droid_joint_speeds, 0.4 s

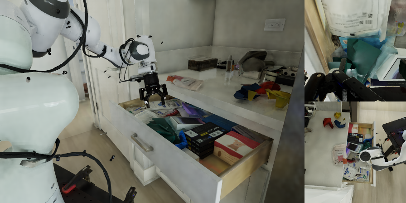R joints 54 57 -60 -92 32 111 109, 630 32 -58, -18 -29 -94, 85 -53 0, 84. Camera -122 -368 316, 81 45 -38, 48 -88 -3

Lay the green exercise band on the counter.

[-0.06, 0.06, 0.11, -0.09, 0.04, 0.18, -0.02, 0.11]
